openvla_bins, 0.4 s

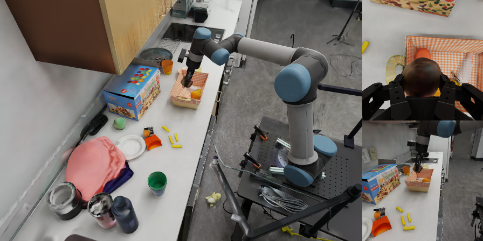R 34 -215 1309, -23 65 73, 21 -70 69, 50. Camera 1188, 0 -68 -73

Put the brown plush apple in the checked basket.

149 104 164 123 160 110 28
